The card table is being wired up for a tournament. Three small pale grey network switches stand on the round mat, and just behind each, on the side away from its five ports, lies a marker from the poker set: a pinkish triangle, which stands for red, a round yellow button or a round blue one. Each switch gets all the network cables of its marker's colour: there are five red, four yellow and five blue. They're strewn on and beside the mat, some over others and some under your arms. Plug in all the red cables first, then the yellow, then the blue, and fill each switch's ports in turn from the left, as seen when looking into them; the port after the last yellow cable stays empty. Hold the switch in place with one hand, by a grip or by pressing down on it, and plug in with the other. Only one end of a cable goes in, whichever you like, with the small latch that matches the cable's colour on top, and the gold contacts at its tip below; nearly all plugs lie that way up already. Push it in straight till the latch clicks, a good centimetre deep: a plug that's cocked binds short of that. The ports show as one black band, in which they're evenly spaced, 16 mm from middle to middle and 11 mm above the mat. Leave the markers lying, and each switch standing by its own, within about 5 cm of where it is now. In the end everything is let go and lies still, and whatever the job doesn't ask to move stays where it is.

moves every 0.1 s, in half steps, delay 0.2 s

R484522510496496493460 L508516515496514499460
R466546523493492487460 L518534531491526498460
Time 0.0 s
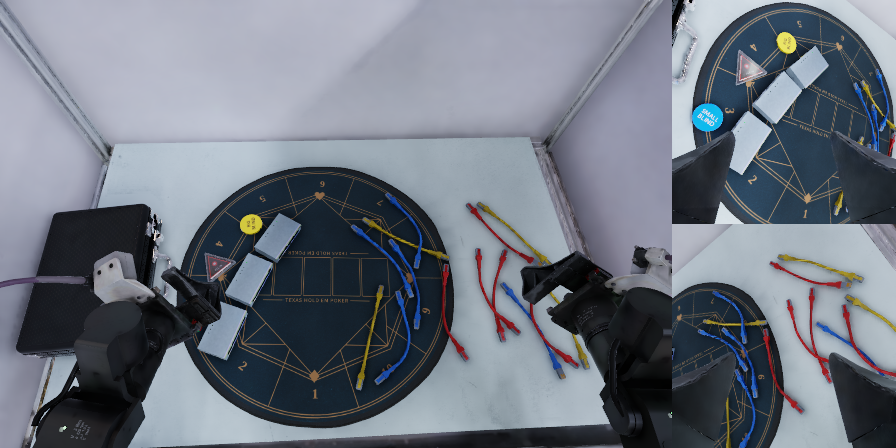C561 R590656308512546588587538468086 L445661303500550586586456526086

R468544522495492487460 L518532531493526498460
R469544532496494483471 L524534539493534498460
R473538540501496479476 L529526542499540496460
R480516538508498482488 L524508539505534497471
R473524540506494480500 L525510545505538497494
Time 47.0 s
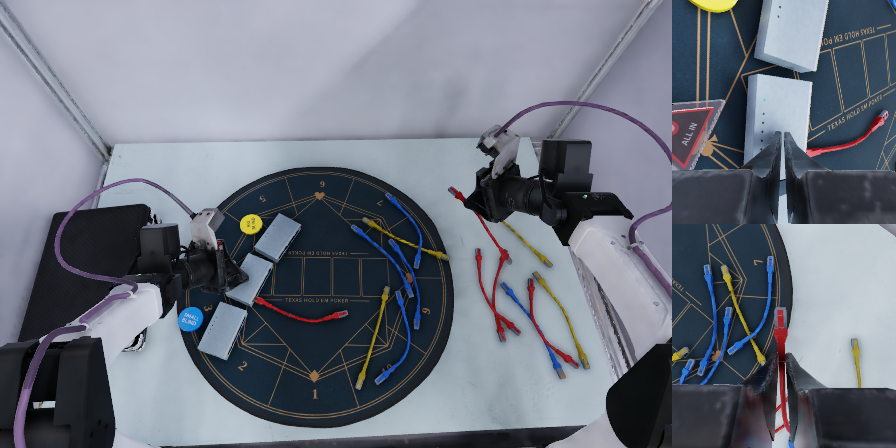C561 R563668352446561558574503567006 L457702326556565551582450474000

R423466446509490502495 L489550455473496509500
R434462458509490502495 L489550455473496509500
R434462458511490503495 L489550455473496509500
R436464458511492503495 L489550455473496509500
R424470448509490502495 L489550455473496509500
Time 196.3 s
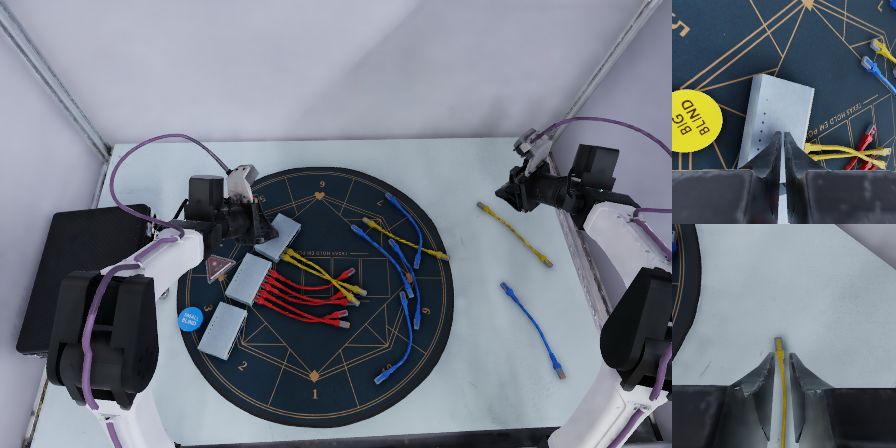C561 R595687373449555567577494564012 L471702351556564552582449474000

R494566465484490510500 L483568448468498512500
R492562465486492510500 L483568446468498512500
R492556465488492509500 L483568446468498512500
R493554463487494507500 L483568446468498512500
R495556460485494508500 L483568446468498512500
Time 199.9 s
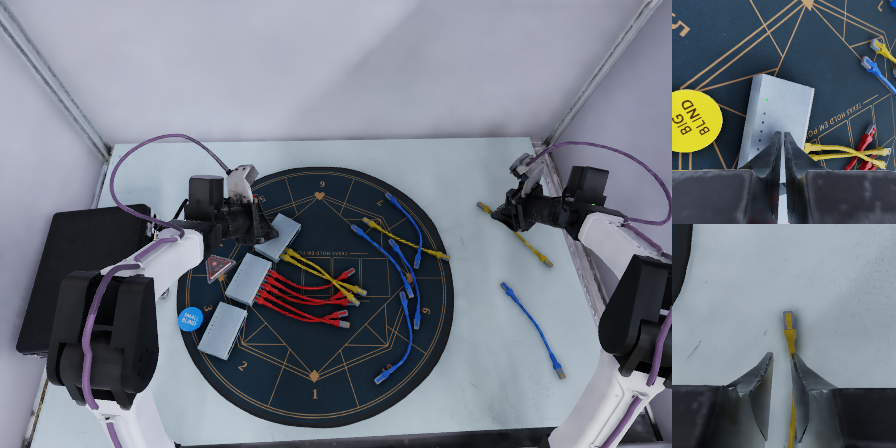C561 R595702368444557560574502567021 L471702351556564552582449474000

R507516513 L483570446468498512500
R507510513 L483568448468498512500
R506510515506500499500 L483568446468498512500
R505514513 L483568446468498512500
R505514511 L483568446468498512500
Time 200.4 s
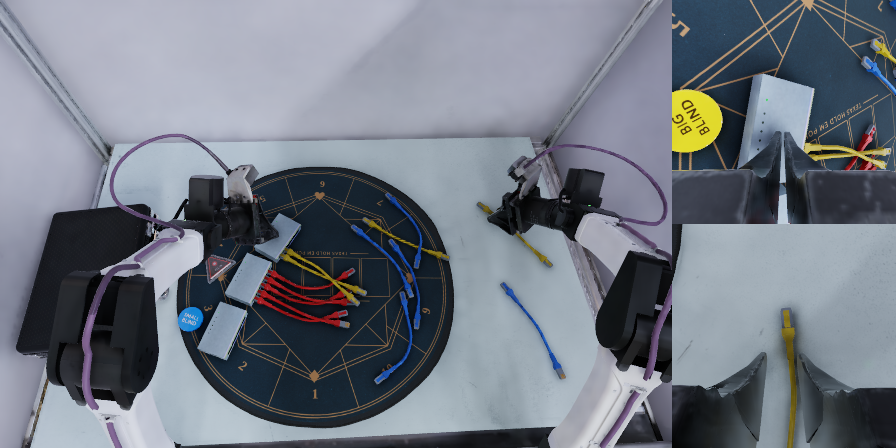C561 R595705369444558559574503567027 L471702351556564552582449474000

R504510507 L483568446468498512500
R503506505 L482568449468498512500
R501502506 L483568446468498512500
R501504504 L483568446468498512500
R501504504 L483568446468498512500
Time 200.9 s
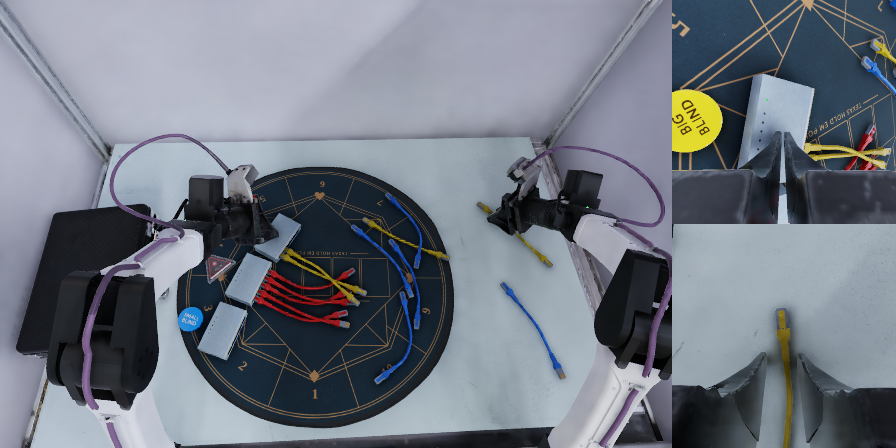C561 R596707369444557560574502567027 L471702351556564552582449474000

R500504502 L483568446468498512500
R500504502 L483568446468498512500
L483568446468498512500
L483568446468498512500
L483568446468498512500
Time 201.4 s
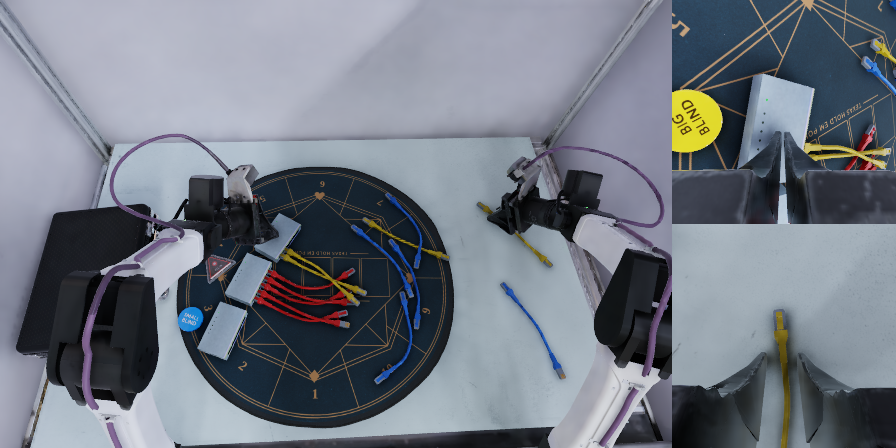C561 R596707370444557560574502567027 L471702351556564552582449474000

L483568446468498512500
R500502500500500498472 L483568448468498512500
R500502500500500498472 L483568446468498512500
R500500500500500498482 L483568446468498512500
R500502498500500500494 L483568446468498512500
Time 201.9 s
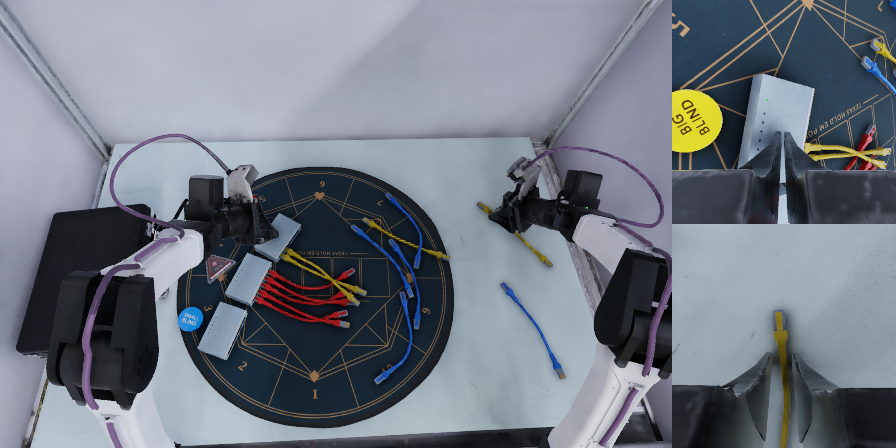C561 R596707370444557560574501567012 L471702351556564552582449474000

R500502498498500500494 L483568446468498512500
R500502498498500500494 L483568448468498512500
L483568446468498512500
L483568446468498512500
L483568446468498512500
L483568446468498512500
R500486498 L483568446468498512500
R500470498 L483568448468498512500
R500426500 L483568446468498512500
R500380502 L483568448468498512500
R501338504 L483568446468498512500
R500354502508500498494 L483568446468498512500
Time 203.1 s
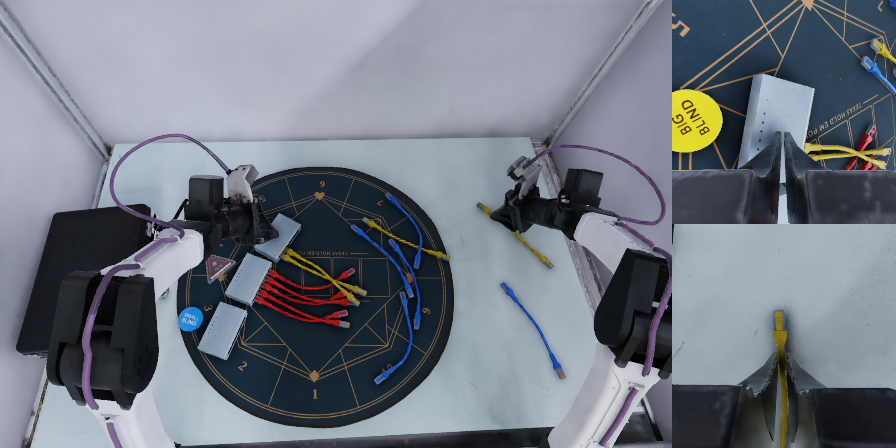C561 R596705370443559558574505567006 L471702351556564552582449474000

R499336496509500496494 L483568446468498512500
R496330491507500496494 L483568446468498512500
R496316491 L483568446468498512500
R493348489 L483568448468498512500
R462362470504498499494 L483568448468498512500
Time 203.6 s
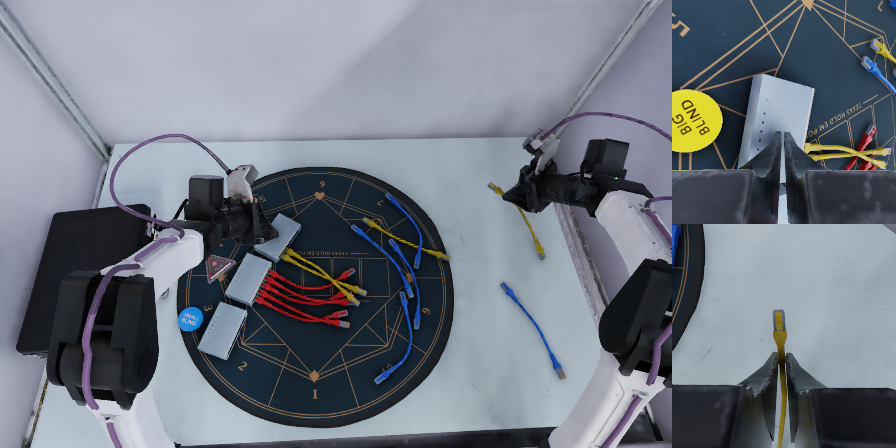C561 R597683372444558559574504567006 L471702351556564552582449474000

R433382450502496500494 L483568446468498512500
R410408443500494500494 L483568446468498512500
R395422447504492499494 L483568446468498512500
R394444445504492499494 L483568446468498512500
R431464461 L483568446468498512500
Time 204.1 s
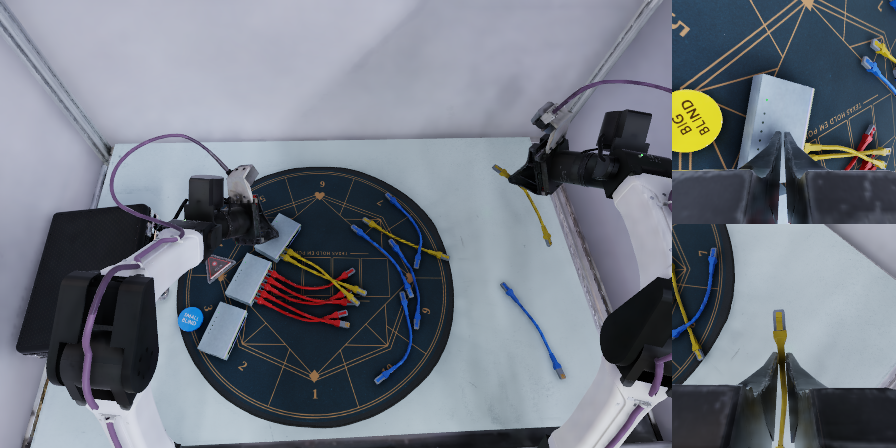C561 R587667368441558557571503571006 L471702351556564552582449474000

R439472469505500497494 L483568446468498512500
R440472473509500496494 L483568446468498512500
R422470465510500498494 L483568446468498512500
R434456475514500499494 L483568446468498512500
R431450478516498498494 L483568448468498512500
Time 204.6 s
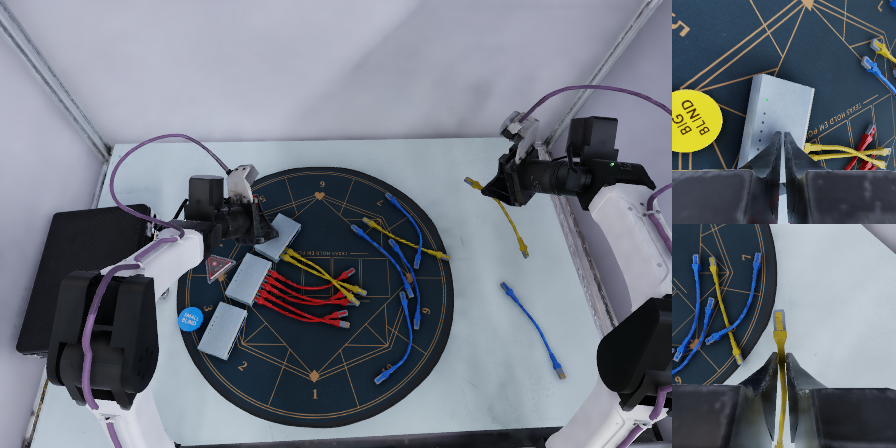C561 R574669361438560551567506574006 L471702351556564552582449474000

R436452481516500498494 L483568446468498512500
R425462471512500499494 L483568446468498512500
R439466476512500499494 L483568446468498512500
R432464475512500499494 L483568446468498512500
R435462477515500501494 L483568446468498512500
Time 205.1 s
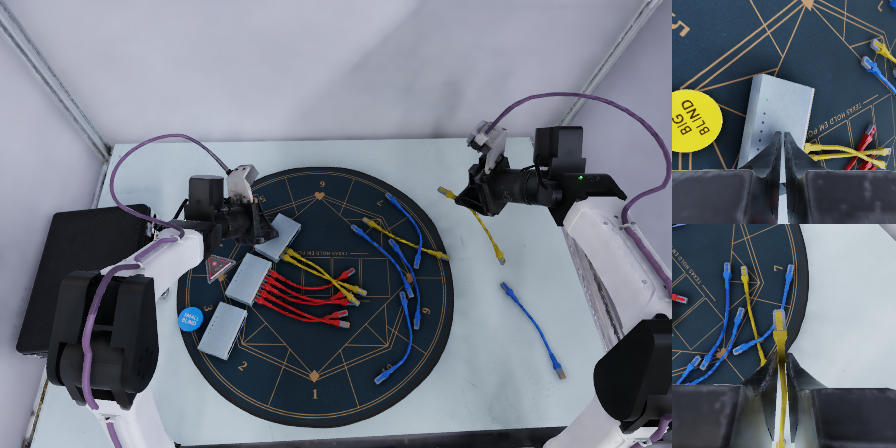C561 R558668354435560547562506578006 L471702351556564552582449474000

R423464471513500501494 L483568446468498512500
R439462476513500501494 L483568448468498512500
R435460477513500501494 L483568446468498512500
R437460476515502501494 L483568446468498512500
R425464471513502501494 L483568446468498512500
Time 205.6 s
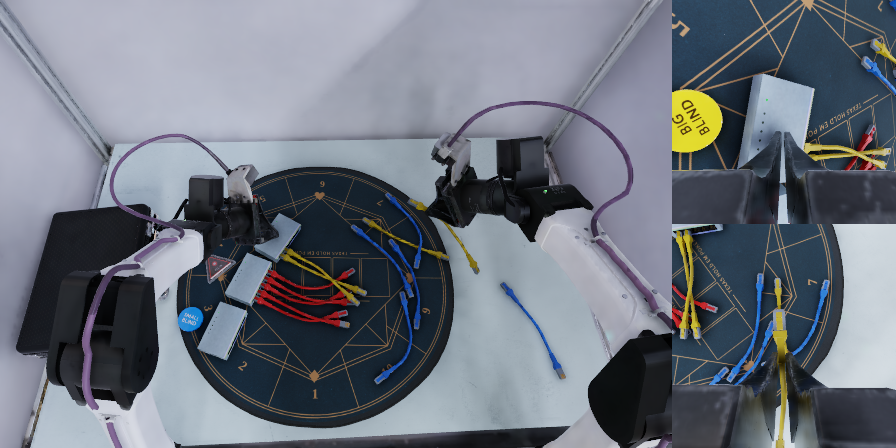C561 R546669350433561544558505581006 L471702351556564552582449474000

R439464476513502503494 L483568446468498512500
R437462476513500503494 L483568446468498512500
R437462478513502503494 L483568446468498512500
R427464472513502503494 L483568446468498512500
R439462478513502503494 L483568446468498512500
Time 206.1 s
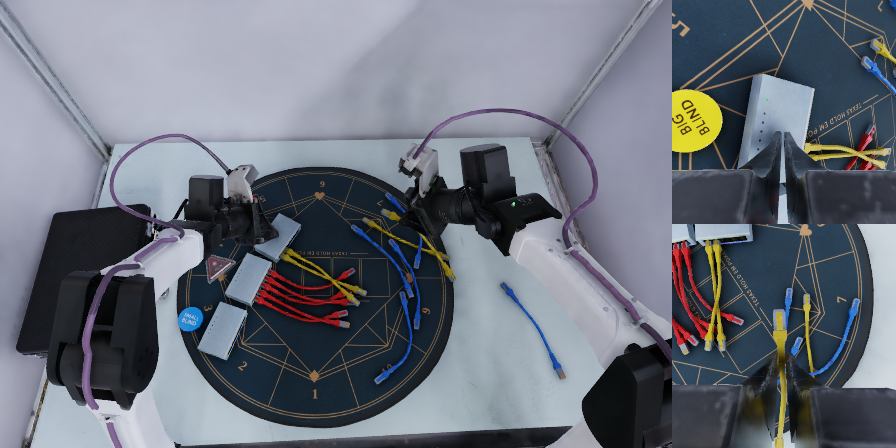C561 R532669344432561541555505584006 L471702351556564552582449474000

R436464474514500505494 L483568446468498512500
R437462476514502505494 L483568446468498512500
R426462475514502505494 L483568446468498512500
R440464480512502505494 L483568446468498512500
R436476481512502505494 L483568448468498512500
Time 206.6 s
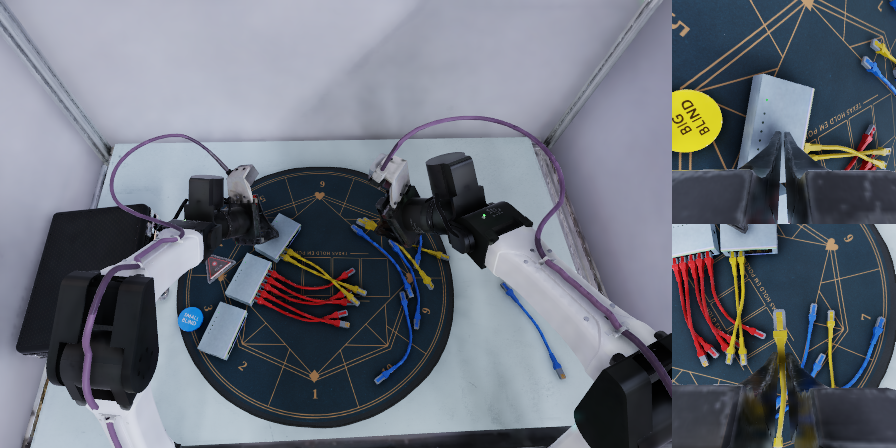C561 R519669338431562538551504586006 L471702351556564552582449474000

R438486488512502505495 L483568446468498512500
R425498489512502505495 L483568446468498512500
R429528496510502506495 L483568446468498512500
R438556507507504504495 L483568446468498512500
R455576519505508505494 L483568448468498512500
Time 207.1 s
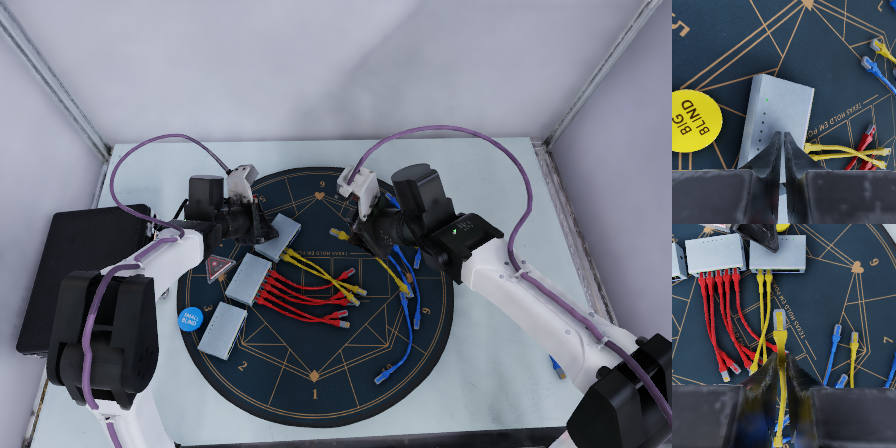C561 R505669332428560535545502589006 L471702351556564552582449474000

R472556521507510504495 L483568446468498512500
R475550523508510506495 L483568446468498512500
R469544524512508507495 L483568446468498512500
R463550525512506507495 L483568446468498512500
R468548520510506506495 L483568446468498512500
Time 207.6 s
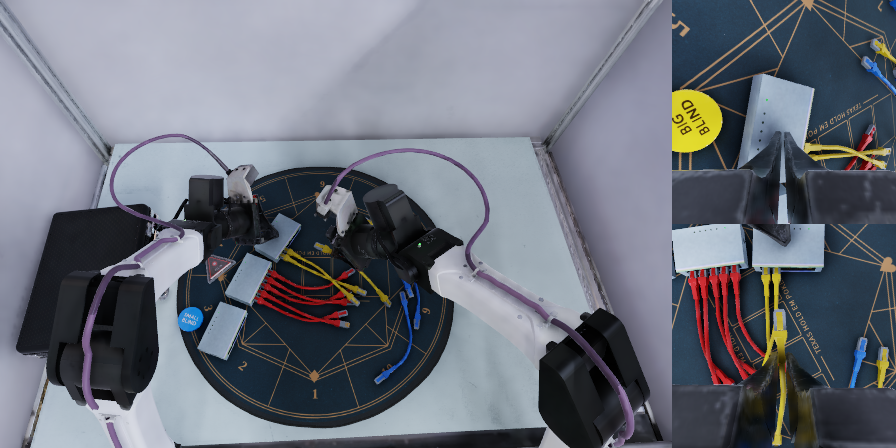C561 R500684334429561535546503589006 L471702351556564552582449474000

R471544517507506504495 L483568446468498512500
R472528519508506506495 L483568446468498512500
R470518520510506508495 L483568446468498512500
R472514519510506508495 L483568446468498512500
R474506519510506506495 L483570446468498512500
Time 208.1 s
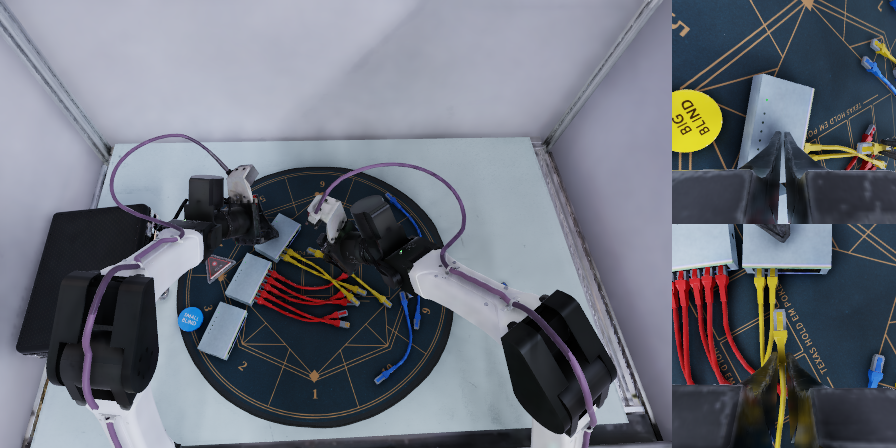C561 R497696336429561535546503589006 L471702351556564552582449474000

R475498516510506508495 L483568446468498512500
R476494518510506508495 L483568446468498512500
R474490519510506508495 L483568446468498512500
R474490519510506508495 L483568446468498512500
R474490519510506508495 L483568446468498512500
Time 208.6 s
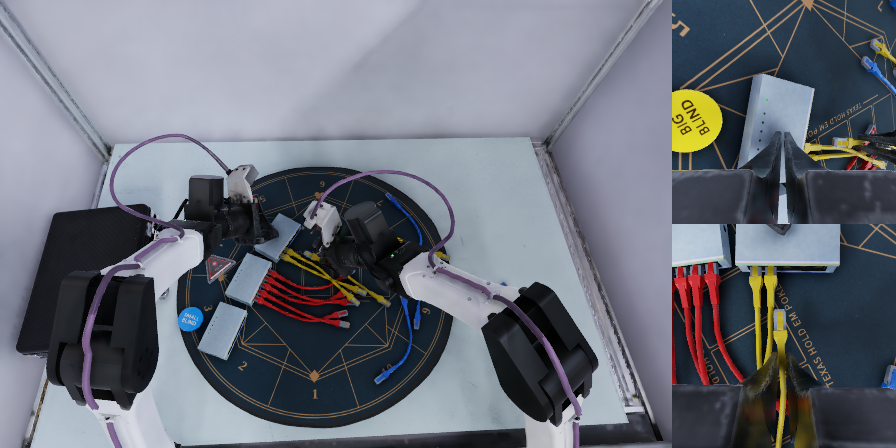C561 R495702337429562535547503588006 L471702351556564552582449474000

R476482520510506508495 L483568446468498512500
R478474520512506507495 L483568448468498512500
R480468519512506507495 L483568446468498512500
R480466519512506507495 L483568446468498512500
R479466517512506507495 L483568446468498512500
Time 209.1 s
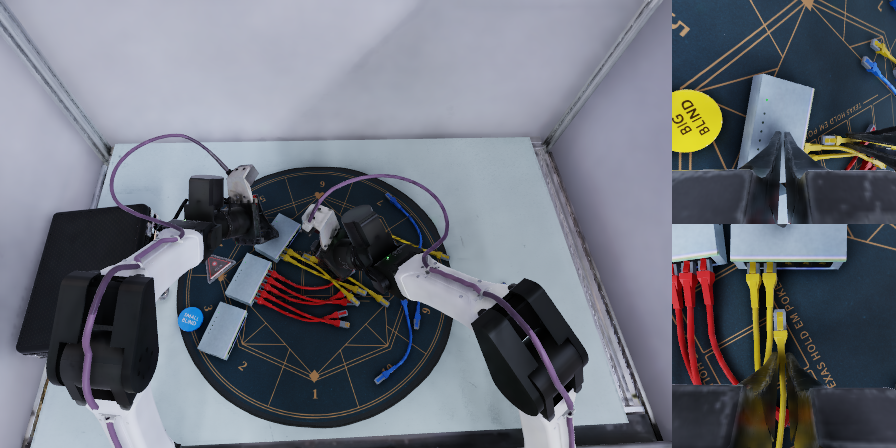C561 R494705337430562535547503588006 L471702351556564552582449474000

R479466517510506508495 L483568446468498512500
R481470515510504508495 L483568446468498512500
R486474512508504506495 L483568446468498512500
R496482509505502505495 L483568446468498512500
R501490504 L483568446468498512500
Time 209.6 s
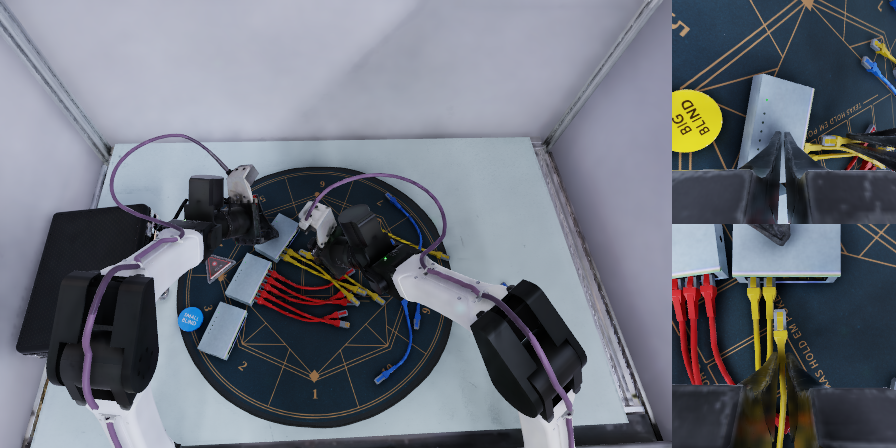C561 R492702338429560538548501588006 L471702351556564552582449474000

R500492502 L483568446468498512500
R502494500 L483568446468498512500
R504496499 L483568446468498512500
R504496499 L483568446468498512500
R504496499 L483568446468498512500
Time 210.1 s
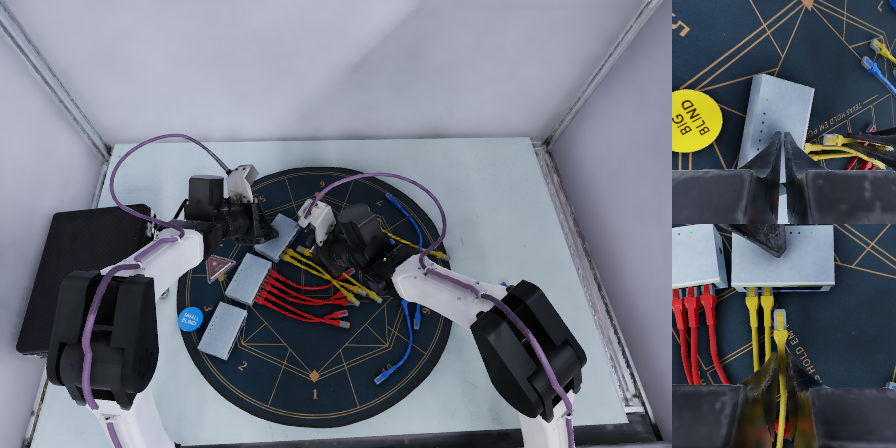C561 R491701339429558540549501587006 L471702351556564552582449474000

R504496499 L483568446468498512500
R501496498 L483570446468498512500
R501496498 L483568446468498512500
R501496496 L483568446468498512500
R501496498 L483568446468498512500
R501496496 L483568446468498512500
R501496496 L483568446468498512500
R501496496 L483568446468498512500
R501498498 L483568446468498512500
L483568446468498512500
R501504496 L483568446468498512500
R501506496 L483568446468498512500
R501506496 L483568448468498512500
R494514501 L483568446468498512500
R489520507 L483568446468498512500
R488520509 L483568446468498512500
R485524514 L483568446468498512500
R481528517 L483568446468498512500
R478534518 L483568446468498512500
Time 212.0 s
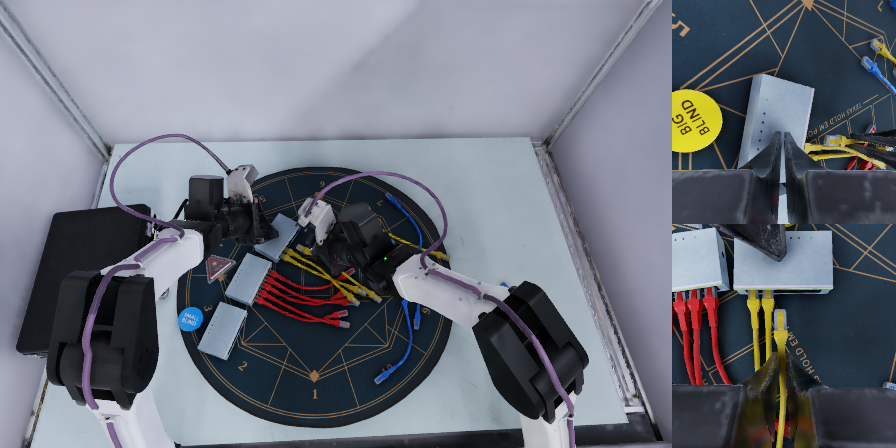C561 R491700340428557540549500587006 L471702351556564552582449474000

R479544515 L483568446468498512500
R484546510495500495495 L481568447468498512500
R487542507495500495495 L483568446468498512500
R489534505 L483568446468498512500
R489532505 L483568446468498512500
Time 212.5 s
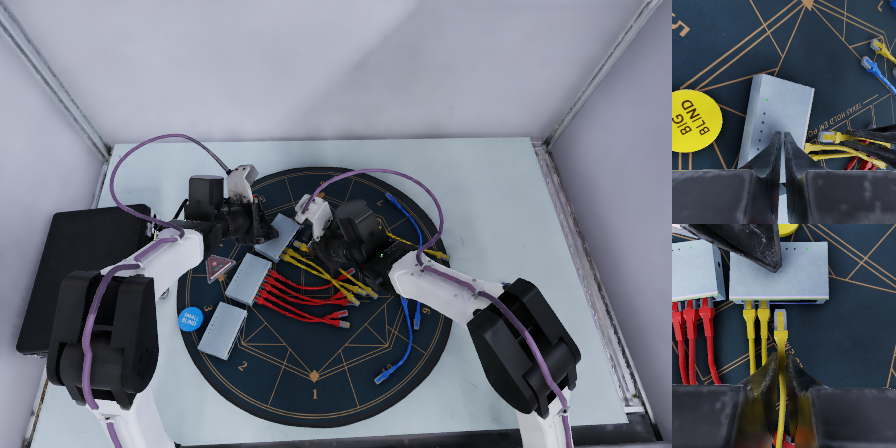C561 R489700342428556540549500587006 L471702351556564552582449474000

R490534502 L483568446468498512500
R490536502495500495495 L483568446468498512500
R488536503495500495495 L483568446468498512500
R488530503 L483568446468498512500
R493516504 L483568448468498512500
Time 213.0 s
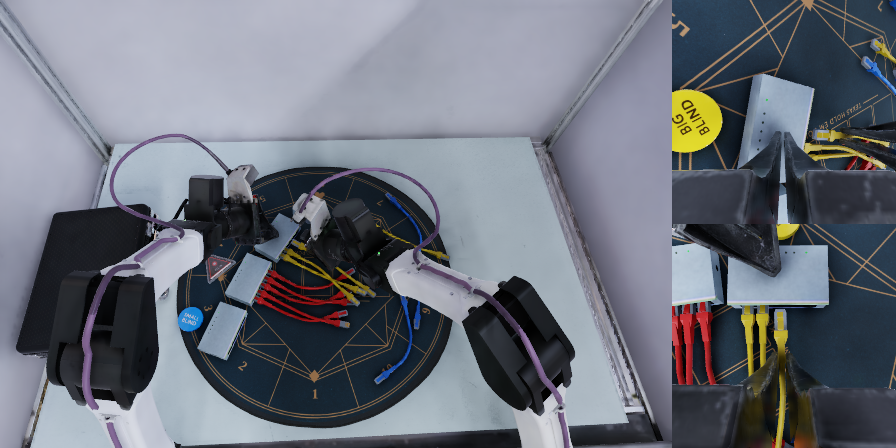C561 R488702343428557539548500588006 L471702351556564552582449474000

R497502505 L483570446468498512500
R499498504 L483568446468498512500
R501498504 L483568446468498512500
R501500504 L483568446468498512500
R501498504 L483568446468498512500
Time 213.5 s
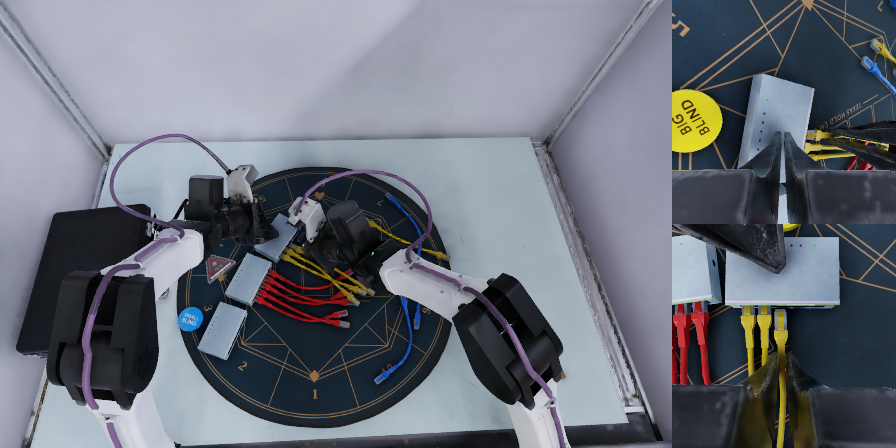C561 R486704343428558538548501588006 L471702351556564552582449474000

R501498504 L483568446468498512500
L481568447468498512500
L483568446468498512500
L483568446468498512500
L483568446468498512500
L483568446468498512500
L483568446468498512500
L483568446468498512500
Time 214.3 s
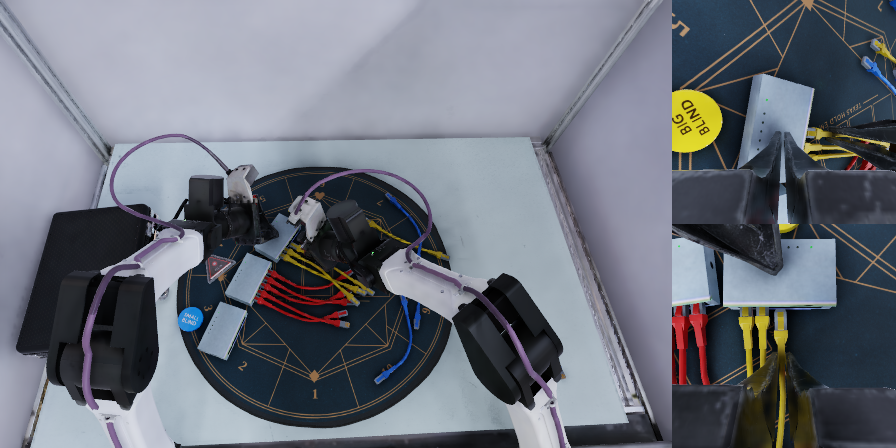C561 R486704343429558539549501587005 L471702351556564552582449474000

R498500499 L483570446468498512500
L483568446468498512500
L483568446468498512500
L483568448468498512500
L481568447468498512500
L483570446468498512500
L483568446468498512500
L483568446468498512500
L483568446468498512500
L483568446468498512500
L483568448468498512500
L483568446468498512500
L481568447468498512500
L483568446468498512500
L483568446468498512500
L483568446468498512500
L481568447468498512500
L483568446468498512500
L483568448468498512500
L483568446468498512500
L483568446468498512500
L483570446468498512500
L483568446468498512500
L483568446468498512500
L483568446468498512500
L483570446468498512500
L483568446468498512500
L483568446468498512500
L483568446468498512500
R499500502 L483568446468498512500
R495500503 L483568448468498512500
R495500503 L483568446468498512500
R495500503 L483568446468498512500
R489494505503500503495 L483568448468498512500
R480486511505500505495 L483568446468498512500
R473478515508498508495 L483568446468498512500
R465470519511498510495 L483568446468498512500
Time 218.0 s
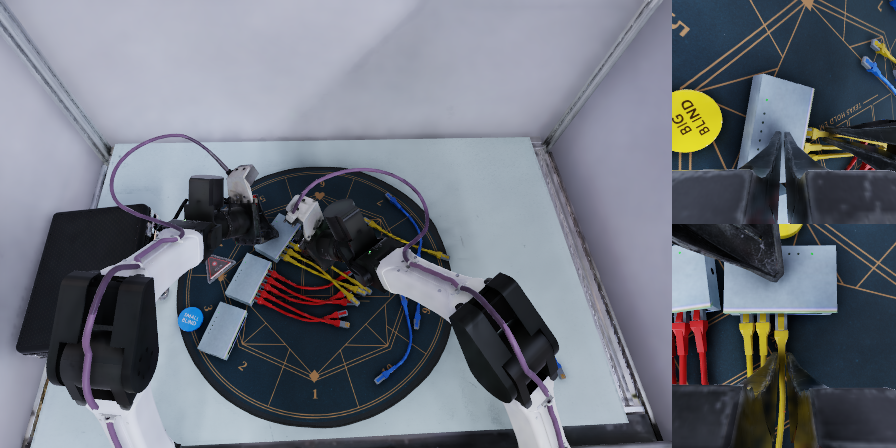C561 R485704344429558539548501587005 L471702351556564552582449474000

R473468515511498510495 L483568446468498512500
R478470511510498508495 L483568446468498512500
R484476510508498508495 L483568446468498512500
R488482509508500506495 L483568446468498512500
R491486506505500505495 L483568446468498512500
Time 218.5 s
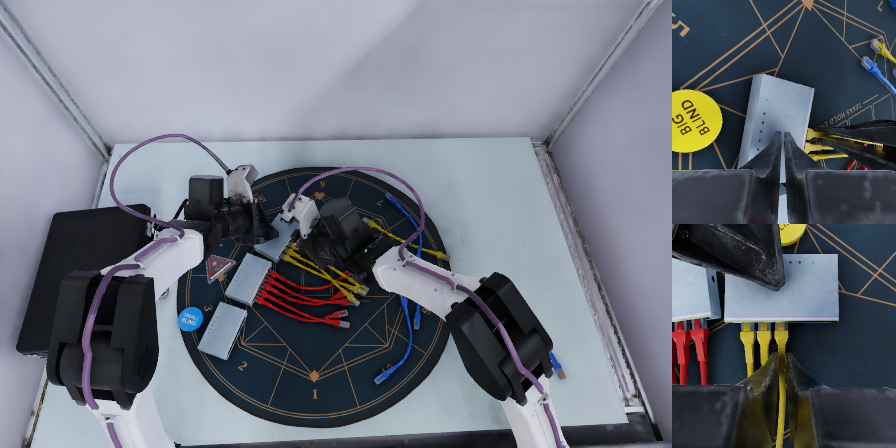C561 R483704344428558539548501587005 L471702351556564552582449474000

R493492506503500503495 L483568446468498512500
R497496505502500501495 L483568446468498512500
R501500504500500500495 L483568446468498512500
R500502502 L483568446468498512500
L483568446468498512500
L483568446468498512500
L483568446468498512500
L483568446468498512500
L483568446468498512500
L483568446468498512500
L483568446468498512500
L483568446468498512500
R502500501502500500514 L483568446468498512500
R502500501502500500507 L483568446468498512500
R508494498500500500505 L483568446468498512500
R511486495 L483568446468498512500
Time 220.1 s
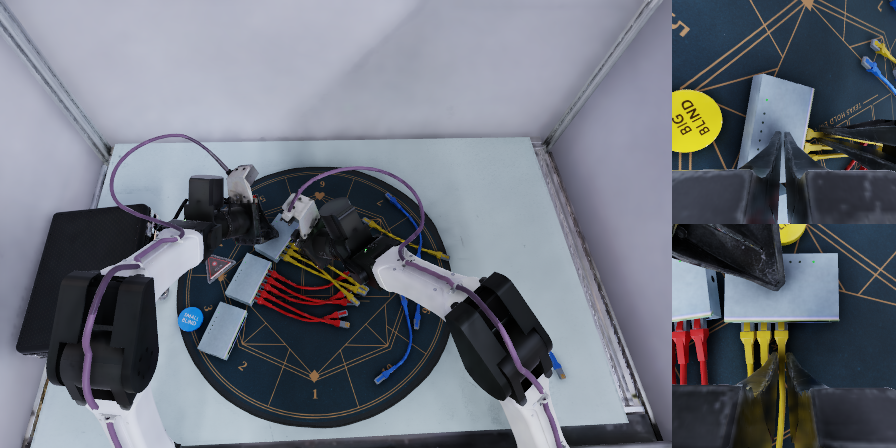C561 R483705344429558539549501587015 L471702351556564552582449474000

R515440494 L483568446468498512500
R518394489 L483568446468498512500
R547368497502504500500 L483568446468498512500
R570338508505508503500 L483568446468498512500
R561352514508508506500 L483568446468498512500
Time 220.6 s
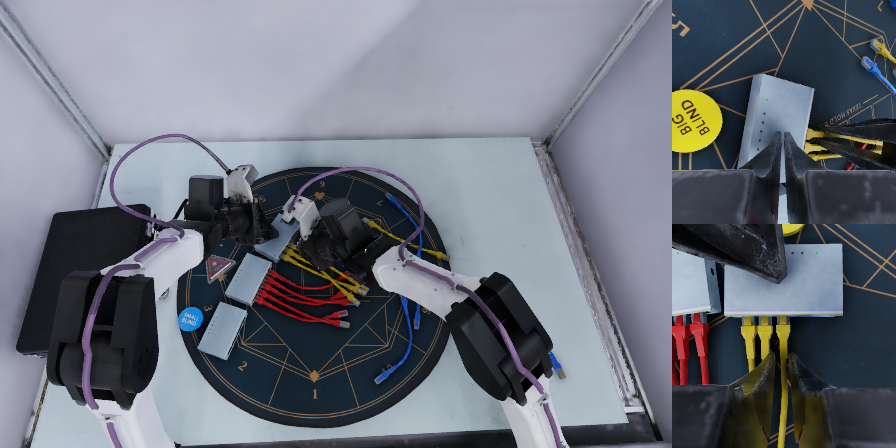C561 R485705343430561537549502587012 L471702351556564552582449474000

R575396521507512504500 L483568446468498512500
R584452515502510501500 L483568446468498512500
R595490510498512499500 L483568446468498512500
R581496501497508497500 L483568446468498512500
R580482509502508500500 L483568446468498512500
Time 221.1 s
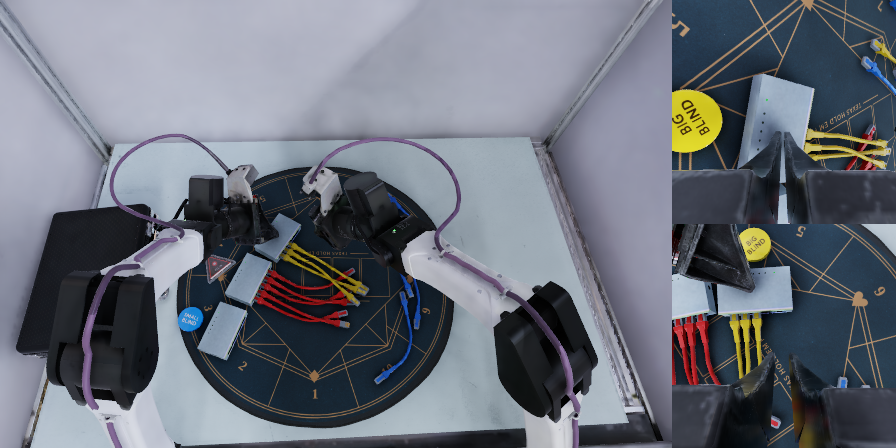C561 R497689348432558545556501583012 L471702351556564552582449474000

R577466512507508504500 L483568446468498512500
R590466513507510504500 L483568446468498512500
R570462510507506504500 L483568446468498512500
R572464518509508504500 L483568446468498512500
R572472516511508503500 L483568446468498512500
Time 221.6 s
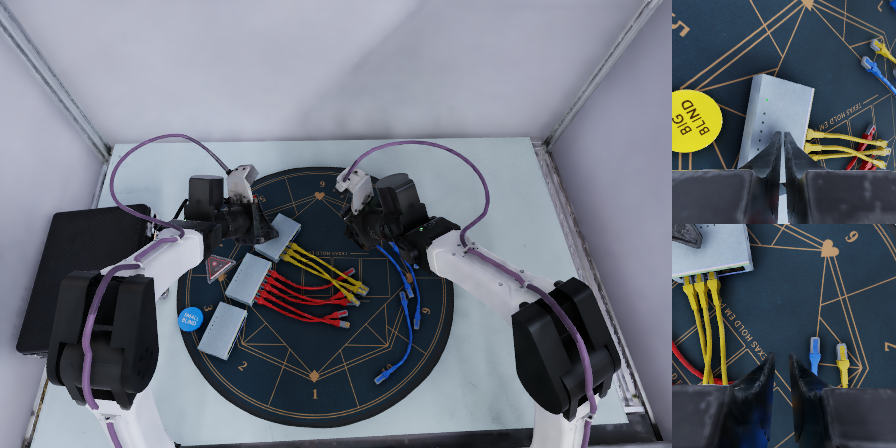C561 R513693352438562549564503577012 L471702351556564552582449474000

R577478512509508504500 L483568446468498512500
R564476509509506504500 L481568447468498512500
R545484508510504506500 L483568446468498512500
R523490501512498505500 L483568446468498512500
R511498495509496504500 L483568446468498512500
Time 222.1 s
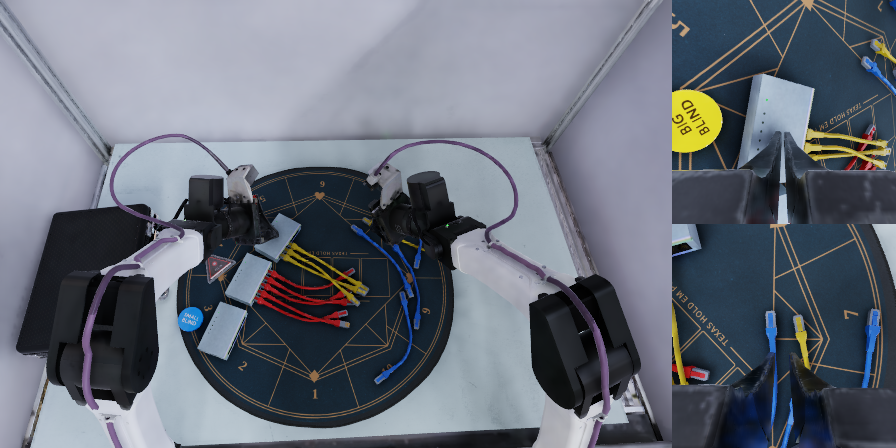C561 R526696356442561554570502572012 L471702351556564552582449474000

R509500494509494504500 L483568446468498512500
R507500494507494504500 L483568446468498512500
R508508492505494503500 L483568446468498512500
R510512491 L483570446468498512500
R513516493 L483568446468498512500
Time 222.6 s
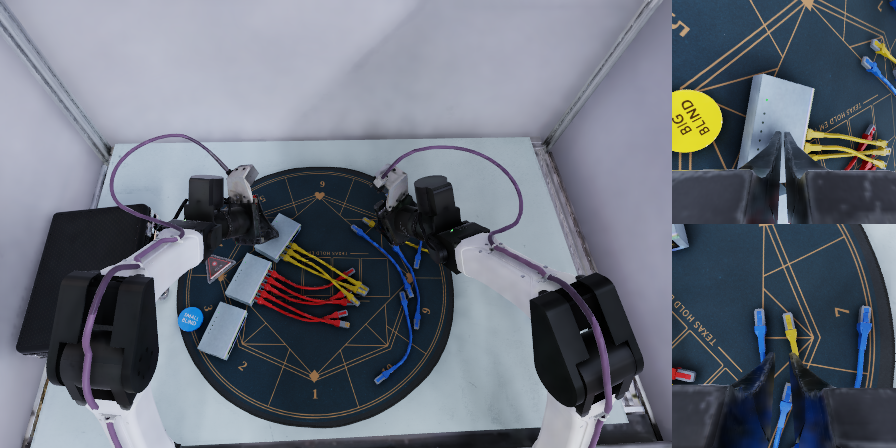C561 R526697356441558556569501572012 L471702351556564552582449474000

R512524491 L483568446468498512500
R514530488 L483568446468498512500
R511528487 L483568446468498512500
R511522487 L483568446468498512500
R509514487 L483568446468498512500
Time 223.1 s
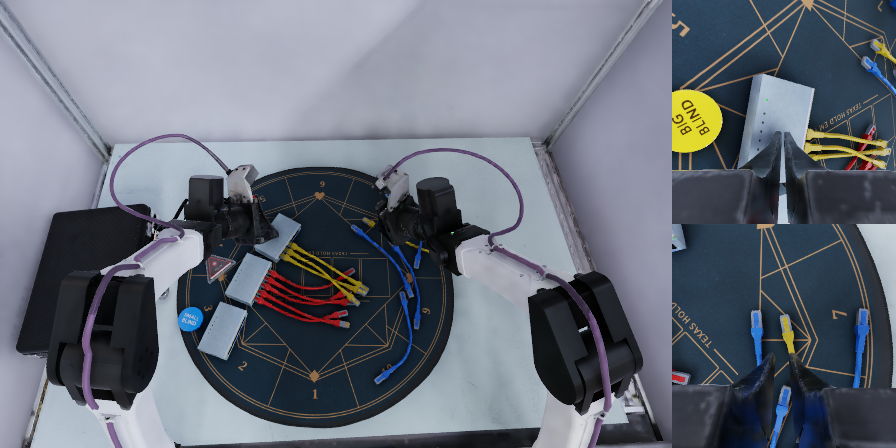C561 R526699357440557556569501572012 L471702351556564552582449474000

R509512487 L483568446468498512500
R511512487 L483568446468498512500
R511512487 L483568446468498512500
R509510487 L483568446468498512500
R505502495 L483568446468498512500
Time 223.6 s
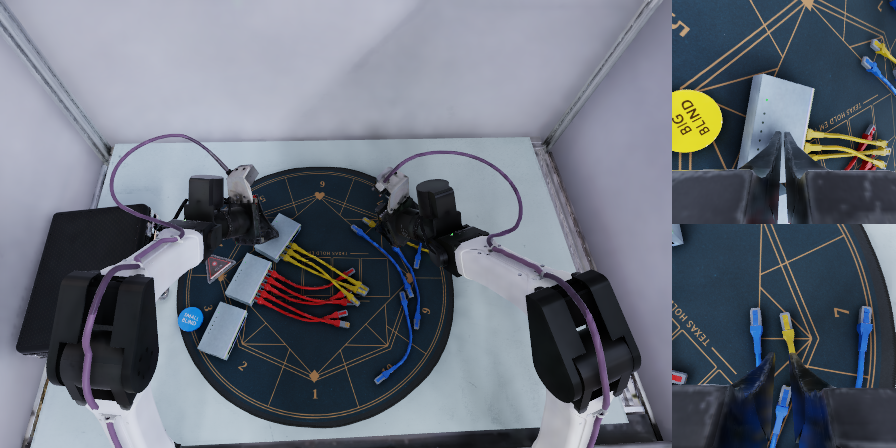C561 R527700357440557556569501573012 L471702351556564552582449474000

R501496498 L483568446468498512500
R498494500 L483568446468498512500
R500494500 L483568446468498512500
R500494500 L483568446468498512500
R500494500 L483568446468498512500
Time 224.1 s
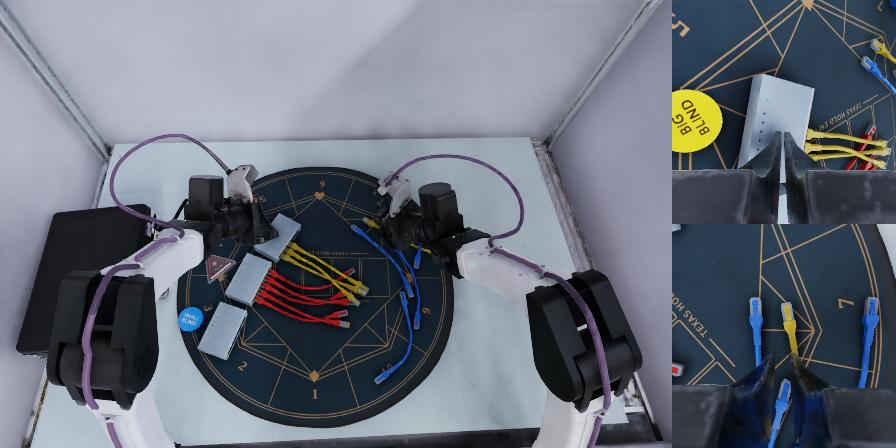C561 R528701356439558555568501574012 L471702351556564552582449474000

R500494500 L483568446468498512500
R500492502 L483568446468498512500
R500492502 L483568446468498512500
R500492502 L483568446468498512500
R500492502 L483570446468498512500
R500492502 L483568446468498512500
R499492502 L483568446468498512500
R500494502 L483568446468498512500
R500494502 L483568446468498512500
R500494502 L483568446468498512500
R499494502 L483568446468498512500
R500494502 L483568446468498512500
R499496506502494500516 L483568446468498512500
R498498511502488500516 L483568446468498512500
R497500515502480500512 L483568446468498512500
R494502520500476500500 L483568446468498512500
R490510519498472500500 L483568446468498512500
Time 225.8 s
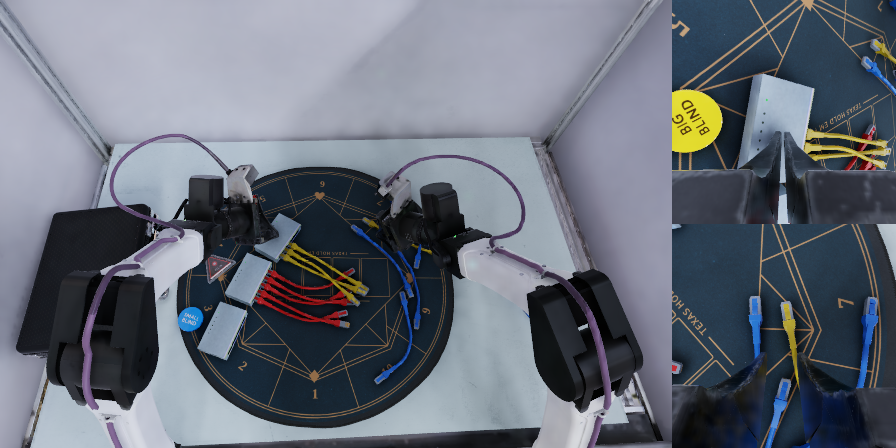C561 R528701356438557554566501575027 L471702351556564552582449474000

R491530513493470498500 L483568446468498512500
R491558498489476497500 L483568446468498512500
R495572487485484496500 L483568446468498512500
R494570483485490496500 L483568446468498512500
R495564487487492497500 L483568446468498512500
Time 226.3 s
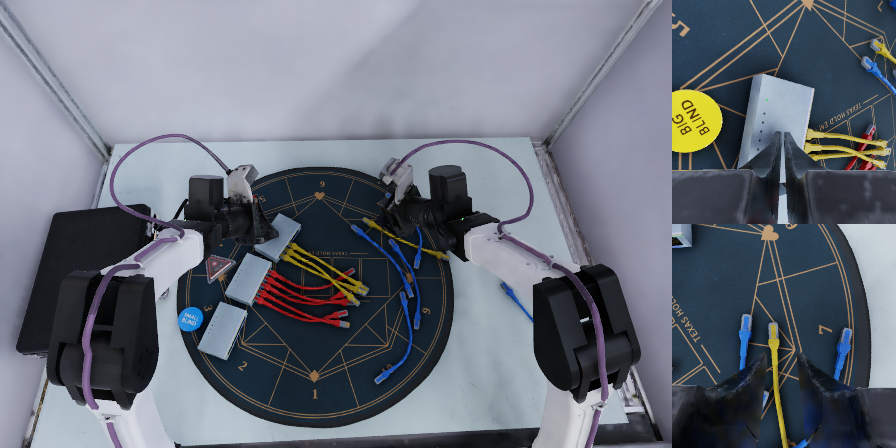C561 R528696361431553550557497582027 L471702351556564552582449474000

R495566487489494497500 L483568446468498512500
R495564489489496497500 L483568446468498512500
R495560489489496497500 L483568446468498512500
R496554491489496497500 L483568446468498512500
R498552490489496497500 L483568446468498512500
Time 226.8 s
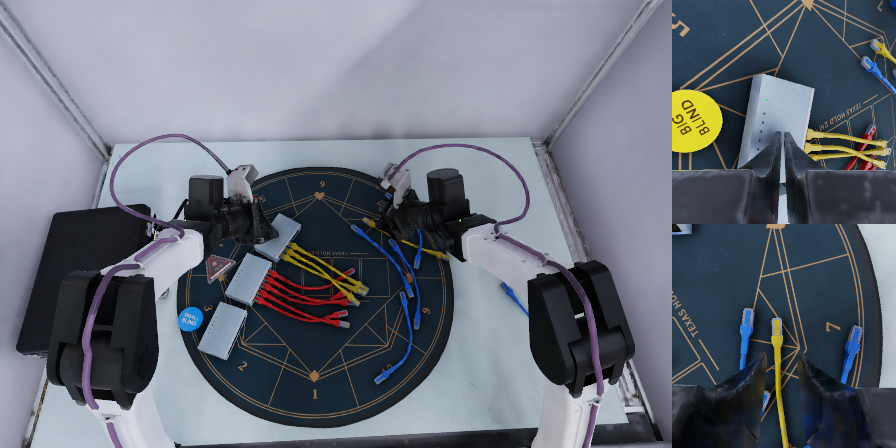C561 R528699361431554547555498583027 L471702351556564552582449474000

R498552490489496497500 L483568446468498512500
R496552491489496498500 L483568446468498512500
R496546491491498498500 L483568446468498512500
R497526495494498499500 L483568446468498512500
R496502499 L483568446468498512500
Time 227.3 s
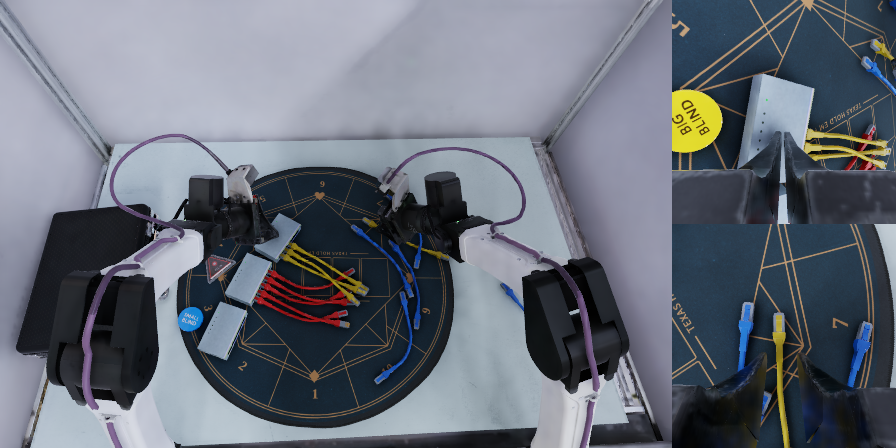C561 R528706359431557544554501584027 L471702351556564552582449474000

L483568446468498512500
L483568446468498512500
L483568446468498512500
R498498500500500500472 L483568446468498512500
R500498500500500500472 L483568446468498512500
R500498500500500500482 L483568446468498512500
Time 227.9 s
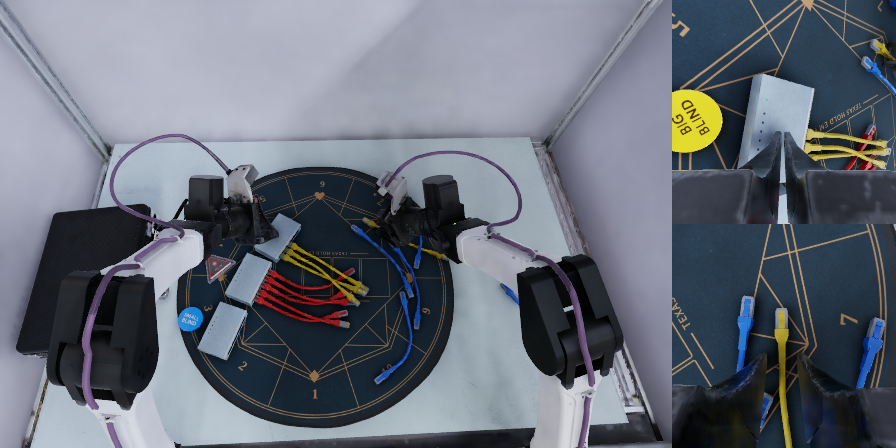C561 R528706359431557544554501584022 L471702351556564552582449474000

R500498502500500500495 L483568446468498512500
R500498500500500500495 L483568446468498512500
R500498500500500500495 L481568447468498514500
L483568446468498512500
L483568446468498512500
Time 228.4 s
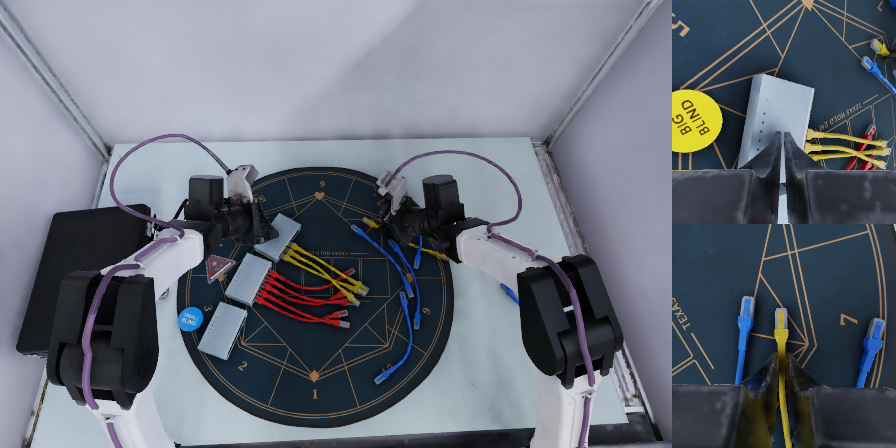C561 R528706359431557544554501584005 L471702351556564552582449474000

L483568446468498512500
L483568446468498512500
R500484500 L483568446468498512500
R500468500 L483568446468498512500
R484428510 L483568446468498512500
R465386519 L483568446468498512500
R447354529 L481568447468498514500
R433340529 L483568446468498512500
R445342511 L483568446468498512500
R465350500495506497495 L483568446468498512500
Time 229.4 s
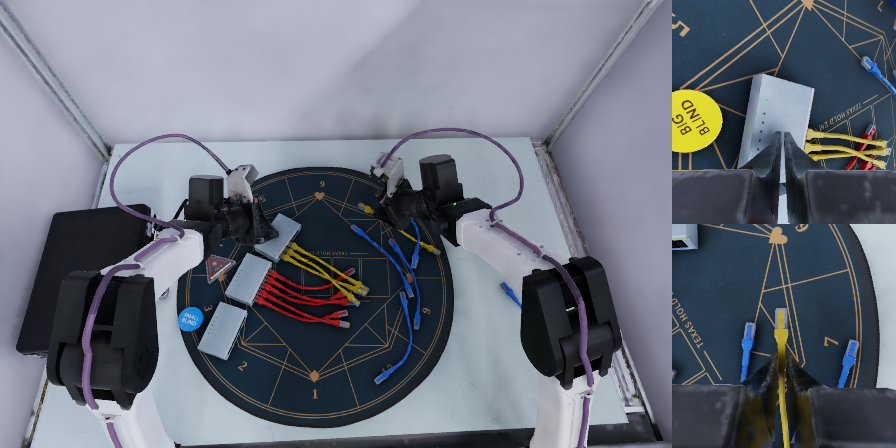C561 R521689365429555544552499585005 L471702351556564552582449474000

R481378465488508495495 L483568446468498512500
R485400436486508493495 L483568446468498512500
R481450406484504492495 L483570446468498512500
R478466390490502494495 L483568446468498512500
R480468390 L483568446468498512500
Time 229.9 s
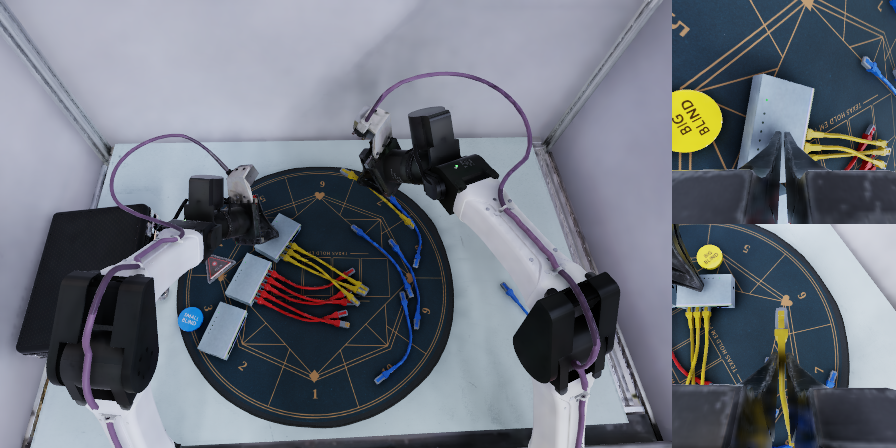C561 R513668363429556541551501586006 L471702351556564552582449474000

R493470419 L483568446468498512500
R487478439509506502495 L481568447468498514500
R482488449511506503495 L483568446468498512500
R478506435509504502495 L483568446468498512500
R480496449509504504495 L483568446468498512500
